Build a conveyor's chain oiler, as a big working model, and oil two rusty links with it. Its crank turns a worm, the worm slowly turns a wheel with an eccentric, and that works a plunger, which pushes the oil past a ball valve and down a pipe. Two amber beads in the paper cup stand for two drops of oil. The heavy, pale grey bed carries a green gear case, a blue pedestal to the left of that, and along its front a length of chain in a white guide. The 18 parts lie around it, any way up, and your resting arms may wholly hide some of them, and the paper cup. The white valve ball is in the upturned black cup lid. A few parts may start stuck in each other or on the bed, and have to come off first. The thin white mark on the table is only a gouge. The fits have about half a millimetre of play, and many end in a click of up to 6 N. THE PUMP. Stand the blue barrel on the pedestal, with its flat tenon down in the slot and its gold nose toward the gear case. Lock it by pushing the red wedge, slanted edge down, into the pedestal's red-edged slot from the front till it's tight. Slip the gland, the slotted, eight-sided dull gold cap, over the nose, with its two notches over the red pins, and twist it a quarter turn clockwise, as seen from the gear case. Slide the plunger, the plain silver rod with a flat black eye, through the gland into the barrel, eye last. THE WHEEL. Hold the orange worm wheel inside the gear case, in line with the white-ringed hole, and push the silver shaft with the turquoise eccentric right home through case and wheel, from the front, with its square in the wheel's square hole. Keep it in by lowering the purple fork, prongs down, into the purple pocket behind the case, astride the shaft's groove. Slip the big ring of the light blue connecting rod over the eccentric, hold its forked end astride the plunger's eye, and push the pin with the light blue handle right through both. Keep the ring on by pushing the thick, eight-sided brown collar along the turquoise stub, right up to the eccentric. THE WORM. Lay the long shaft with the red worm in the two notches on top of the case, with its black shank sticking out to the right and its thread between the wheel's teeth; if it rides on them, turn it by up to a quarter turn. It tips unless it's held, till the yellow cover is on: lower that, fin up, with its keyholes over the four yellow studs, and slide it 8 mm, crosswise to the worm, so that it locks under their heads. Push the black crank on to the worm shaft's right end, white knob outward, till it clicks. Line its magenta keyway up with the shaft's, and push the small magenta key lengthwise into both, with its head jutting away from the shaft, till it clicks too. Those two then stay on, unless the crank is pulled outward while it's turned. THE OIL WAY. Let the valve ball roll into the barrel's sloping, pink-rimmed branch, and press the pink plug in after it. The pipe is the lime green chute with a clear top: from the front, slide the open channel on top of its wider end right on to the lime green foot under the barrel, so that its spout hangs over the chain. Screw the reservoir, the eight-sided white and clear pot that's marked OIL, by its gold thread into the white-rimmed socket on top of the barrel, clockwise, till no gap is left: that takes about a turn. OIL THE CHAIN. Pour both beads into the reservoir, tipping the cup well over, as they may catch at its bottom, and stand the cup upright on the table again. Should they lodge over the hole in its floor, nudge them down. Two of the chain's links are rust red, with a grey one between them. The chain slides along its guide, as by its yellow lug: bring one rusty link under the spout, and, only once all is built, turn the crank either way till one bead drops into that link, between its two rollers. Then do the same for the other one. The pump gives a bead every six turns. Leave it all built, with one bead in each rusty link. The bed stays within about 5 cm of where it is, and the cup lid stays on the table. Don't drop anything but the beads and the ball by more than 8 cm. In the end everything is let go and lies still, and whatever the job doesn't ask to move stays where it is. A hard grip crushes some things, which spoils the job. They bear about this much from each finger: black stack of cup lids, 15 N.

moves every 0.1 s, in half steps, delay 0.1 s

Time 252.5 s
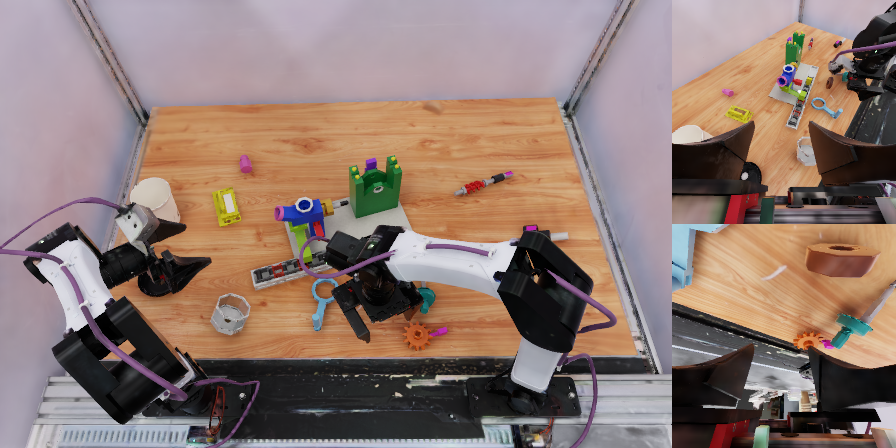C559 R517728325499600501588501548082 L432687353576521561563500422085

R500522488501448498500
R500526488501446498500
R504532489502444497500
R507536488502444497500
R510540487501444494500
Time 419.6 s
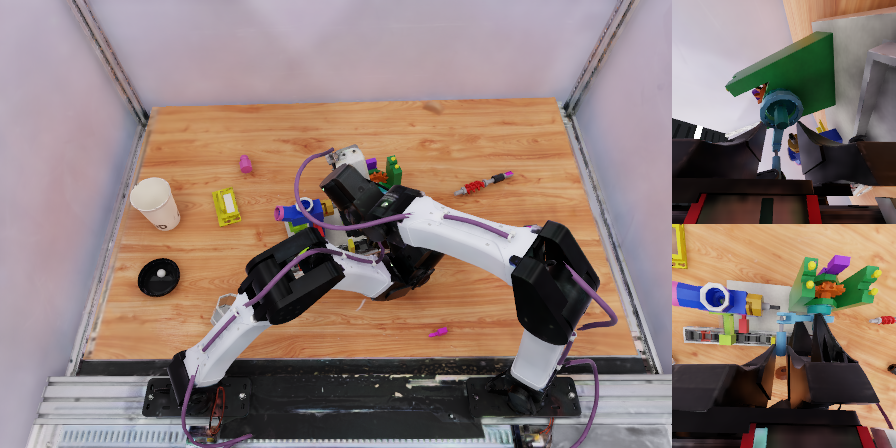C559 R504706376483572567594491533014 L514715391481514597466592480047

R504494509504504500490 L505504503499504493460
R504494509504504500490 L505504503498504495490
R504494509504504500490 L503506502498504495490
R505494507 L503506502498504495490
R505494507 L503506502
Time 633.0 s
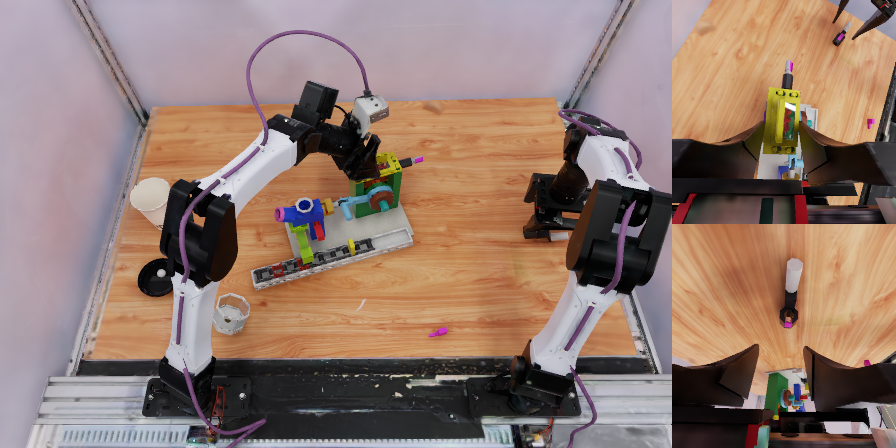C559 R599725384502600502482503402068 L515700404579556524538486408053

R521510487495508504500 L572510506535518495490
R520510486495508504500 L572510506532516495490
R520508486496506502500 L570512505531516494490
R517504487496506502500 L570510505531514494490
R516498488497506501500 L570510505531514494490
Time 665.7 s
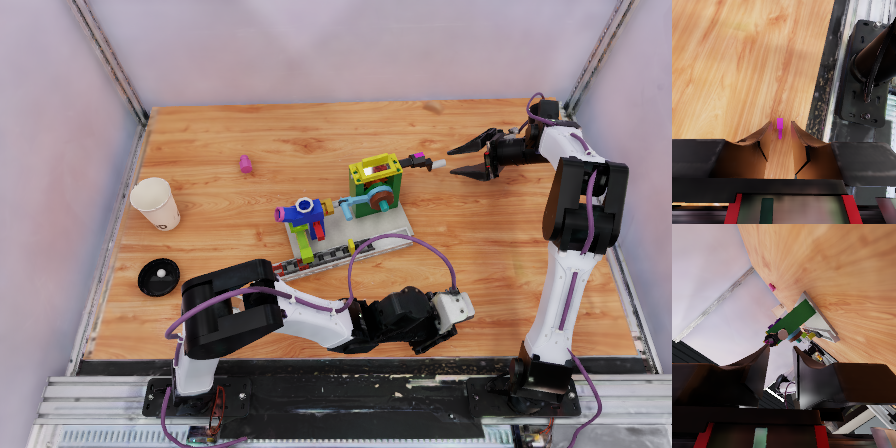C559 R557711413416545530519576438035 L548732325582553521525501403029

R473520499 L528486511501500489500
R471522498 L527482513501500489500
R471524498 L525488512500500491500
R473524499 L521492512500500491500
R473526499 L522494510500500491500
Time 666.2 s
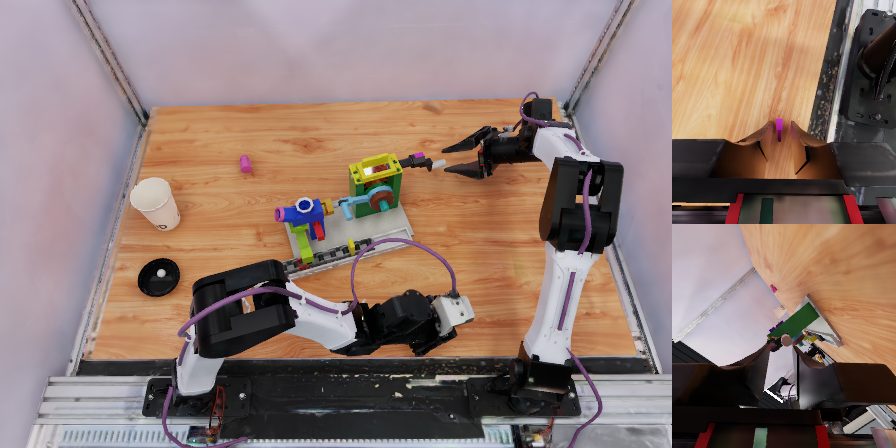C559 R554711415416544530519577439035 L548735325582553521525501403028

R477526496 L519492511500500491500
R481526494 L517490510499500493500
R486526492 L516488509
R489524491 L513488510
R489524491 L513488510
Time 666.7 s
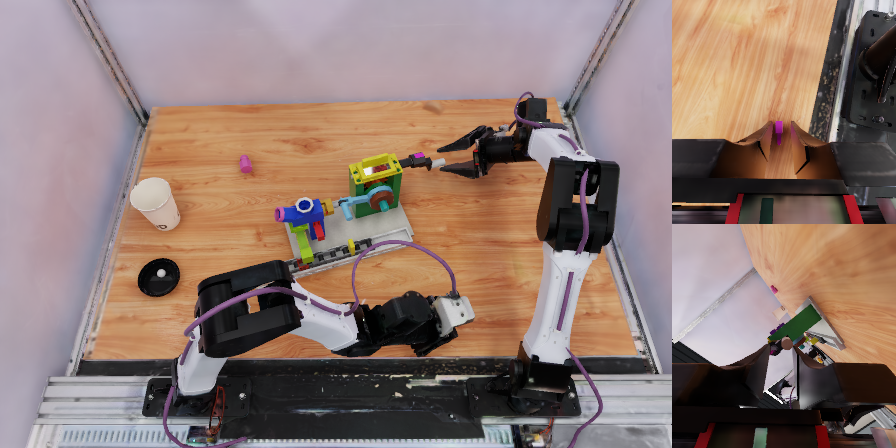C559 R552711415416544531518577439035 L549736325583552522525501403028

R489524491 L513488510
R491522492 L514490508
R494514494 L512488507
R498510496 L510488503
R501508498 L505492498
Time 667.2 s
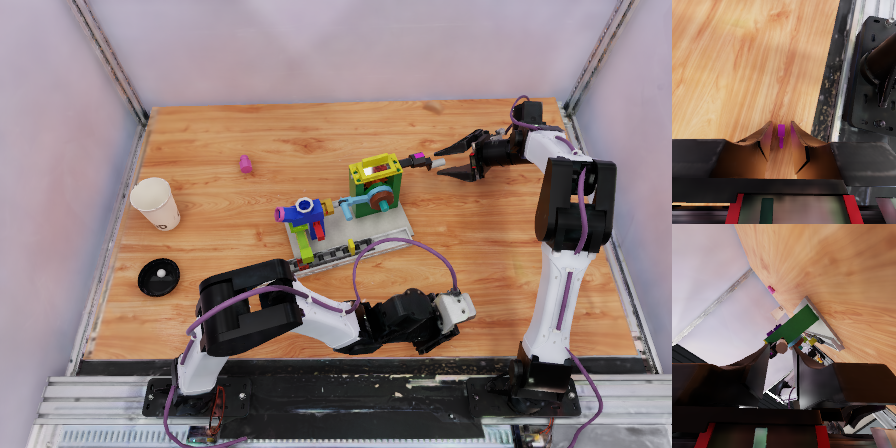C559 R551714414416546529519576438035 L551735326583551522525500403028

R500504500 L503496499
L503496499
hold
hold
hold
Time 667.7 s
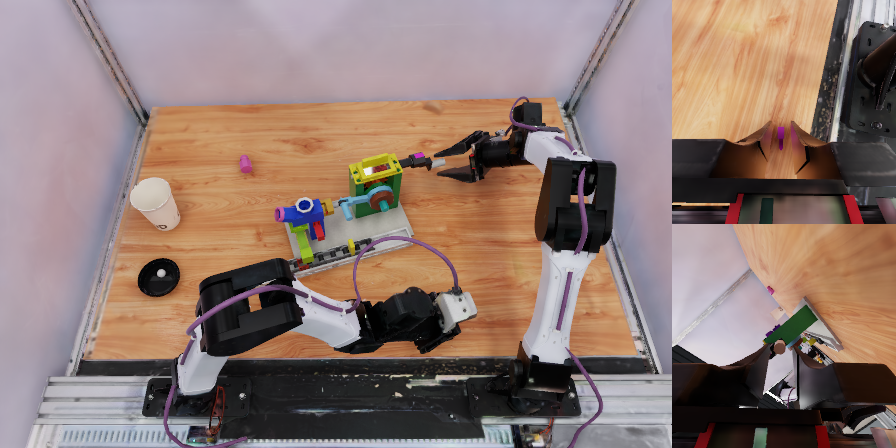C559 R551714414416546529519576437035 L551735326584550521525500403028

hold
L498504499
L498506499
L498508499
L498510499
R502502501502500501466 L498510499
R502500501502500501466 L496512500
R500502500500500500478 L496510500
R501504498500498500486 L497510498
R501504498500498500486 L496510500
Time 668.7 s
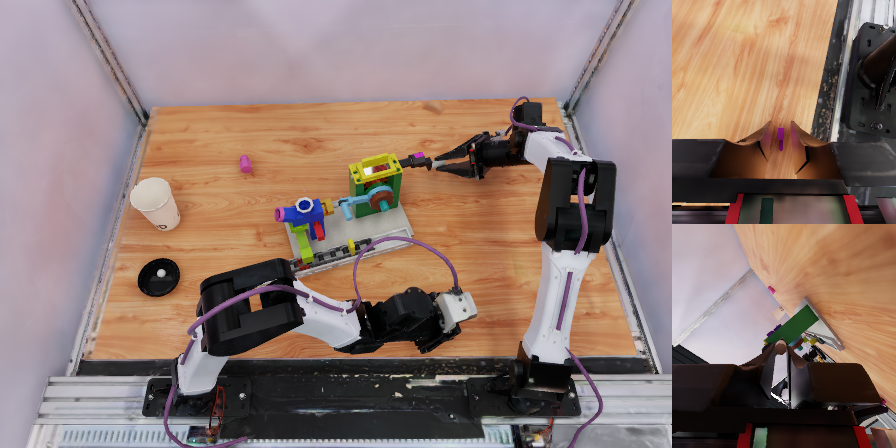C559 R551714414416545530519575437016 L552735326584549521525500403028

R501504498500498500486 L496510500
L494510499501500503472
L494508499501500503472
L496506500501500503482
L496506500501500503492
L496506500501500503492
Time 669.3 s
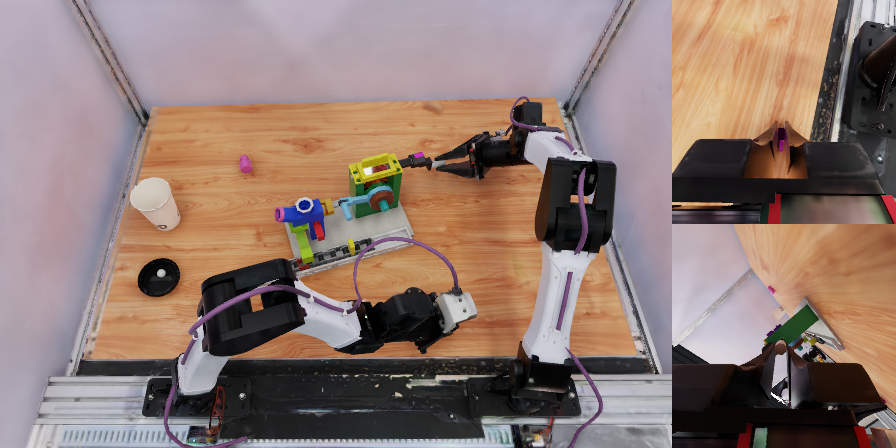C559 R551714414416545530519575437016 L552735326584549521525500403009

L496506500501500503492
L496506500
L496506500
L496506500
L496506500
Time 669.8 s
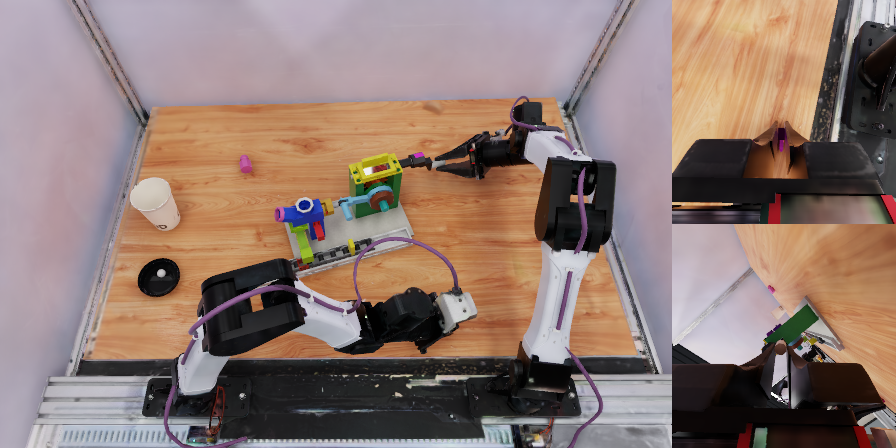C559 R551714414416545529519576437016 L552735326584549521525500403009

L497506498
L496506500
L497506498
L496506500
L497506498
L496506500
L497504498
L497504498
L497504498
L496504500
L496504500
L496504500
L497504498
L497504498
L497504498
R500502504 L496490500
R497502510 L496474500
R497502514 L496460500
R494500519 L497446498
R495498520 L510434526510500499492
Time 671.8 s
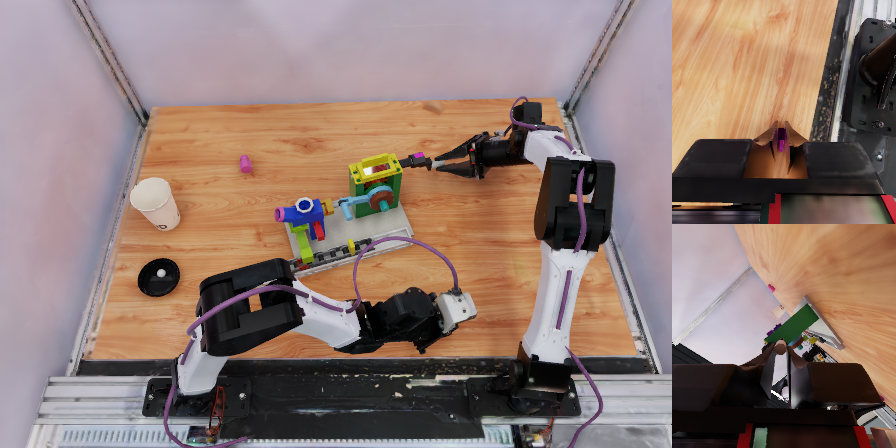C559 R550714415415544528518575437016 L550735326583552521525500403009

R495496520 L530422553521500496492
R494496519 L546410577531502490492
R495494520 L556398596536500488492
R494492522 L558400601539500488492
R494492522 L553410597540500490492
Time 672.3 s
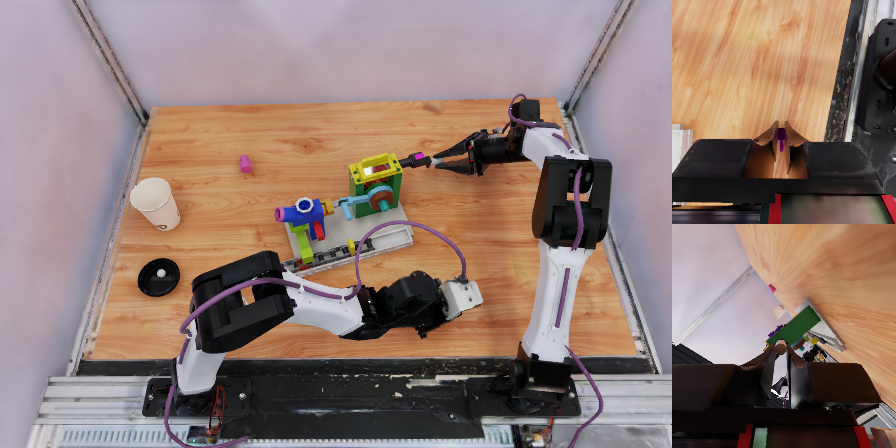C559 R550714416415544527519575437016 L552729334581552526524510403009

R494490522 L547420596538500494492
R493488521 L540424596539500497492
R494486522504504498490 L537420597539500497492
R494484522504504498490 L535414600539500497492
R494484522 L534412599540500498492
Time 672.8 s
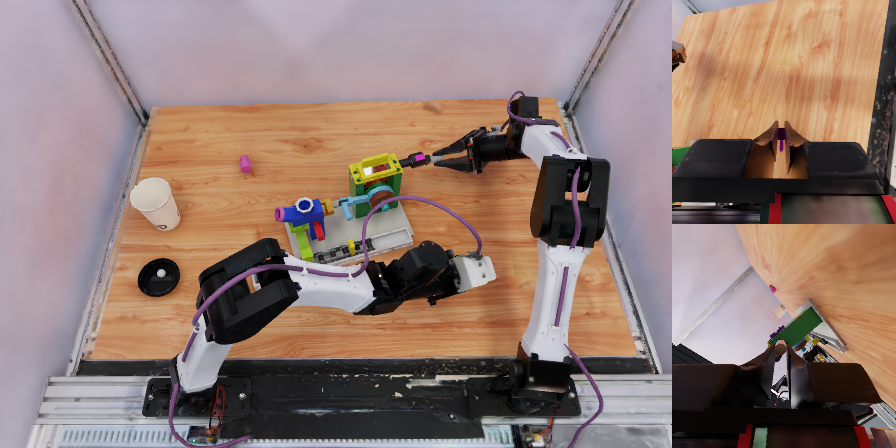C559 R550713417415544527519575437016 L557722350581548535523529407009

R493482524 L532412598539500497492
R493482521 L526412600540498498492
R494484519 L522412600539498499492
R495484518 L520412599539498499492
R495484518 L516410601538498501492
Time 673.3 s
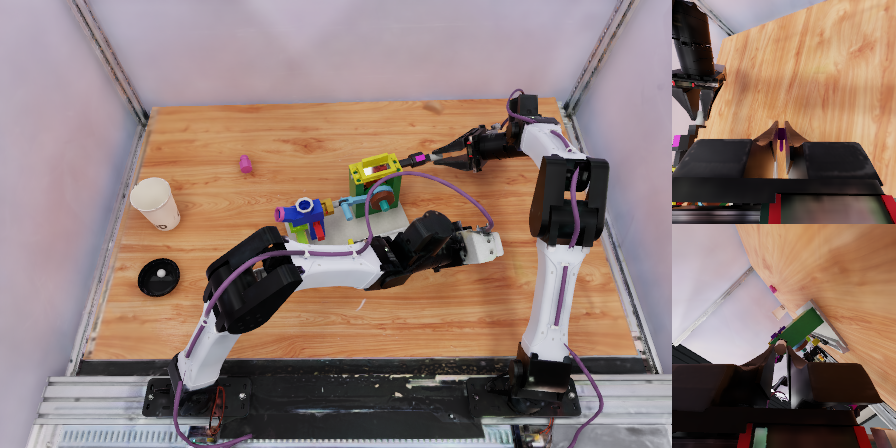C559 R549713418415545527519575437016 L559715367579544543521547414009

R495484518 L512410601538496501492
R495484518 L508410599538496501492
R496486516 L504412599538496501492
R497488514 L501412599537496503492
R497492510 L501412599537496503492
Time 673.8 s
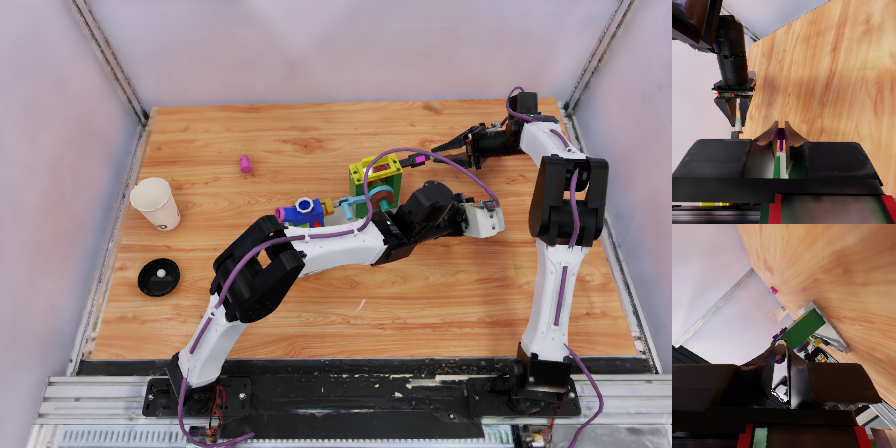C559 R549712419415545528519575436016 L559708383576540552519563425009

R498492508 L499420596534496501492
R499496506 L497430586530498501492
R500496504 L498438572526498499492
R501496503 L502442561523500497492
R501496503 L506440550521500496492
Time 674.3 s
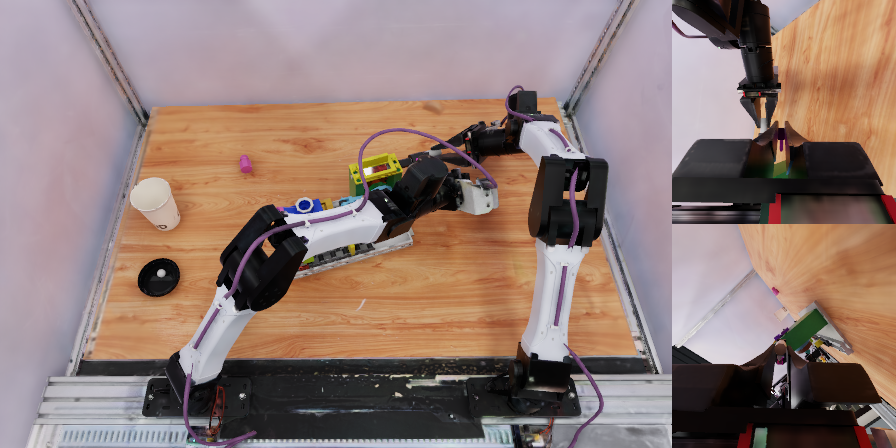C559 R549711420415545528519575436015 L556704398572537559515574434009

R501496503 L509436542518500492492
R501496503 L510438535517500491492
L512442532513500489492
R501498503 L511446529511500488492
R501496503 L512450527510500487492
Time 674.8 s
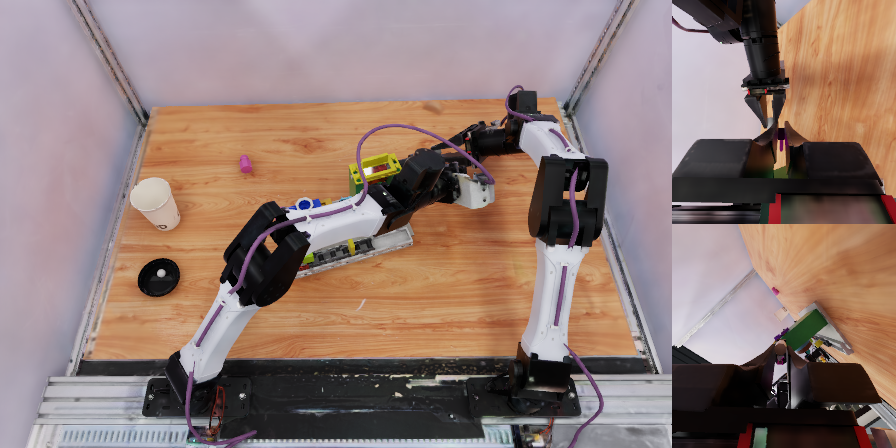C559 R549711420415545528519575436015 L555705403570537561513577438009

L512452527510502487492
L515448527511502485492
L517444523511502485492
L517438519511502485492
L521432516512504484492
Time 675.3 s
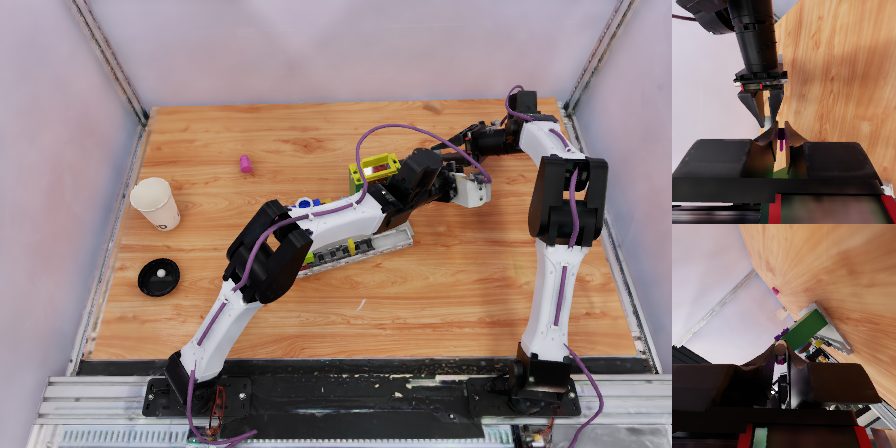C559 R549711420415545528519575437015 L554708406569538561513577438009

R501496503 L519430515512504484492
L520430514512504484492
L519432515512502484492
L515436513511502485492
L511454509509500489492
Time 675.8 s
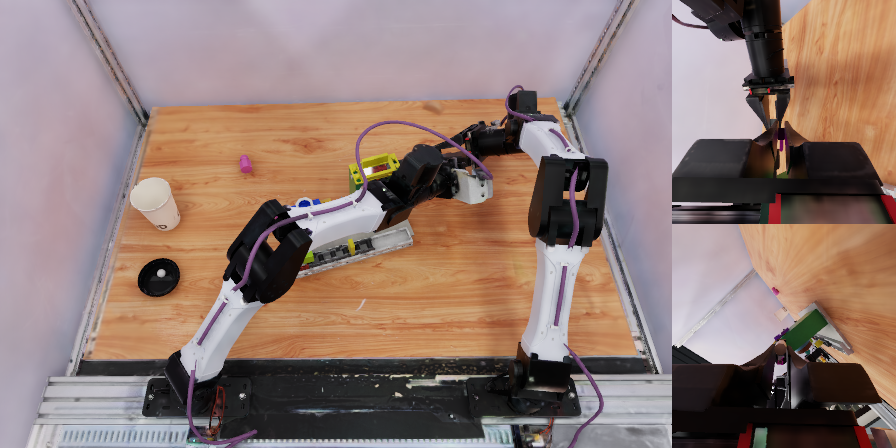C559 R549711420415545528519575437015 L555704407571535561514578439009

L507474504504500493492
L502488501
L502492501
L500494500
hold
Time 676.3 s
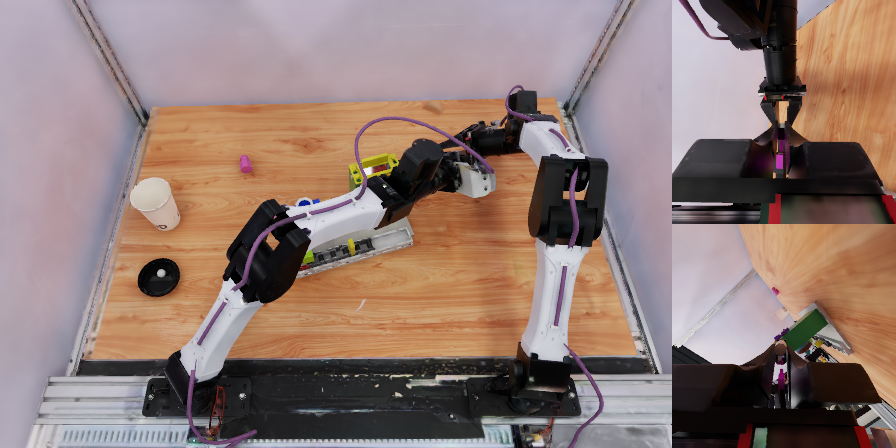C559 R549711420415545528519575437015 L556700408572531562517579441009

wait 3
R504502498
R506506494
R507510488
R510514483
R511516476
R511518472
R513518468
